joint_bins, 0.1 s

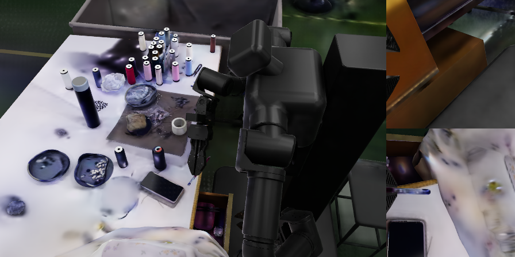R joints -5 -24 39 -147 -30 79 21, 206 113 315, 0 78 -62, 95 -19 -25, 7. L joints -5 64 -127 -119 -80 75 4, 18 183 118, 63 -41 -66, -36 61 -71, 30. Camera 114 755 1325, 10 -64 -76, -99 -16 0

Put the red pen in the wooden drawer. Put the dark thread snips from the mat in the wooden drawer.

126 134 135 134 129 129 125 0 129 128 129 128 127 127 128 71
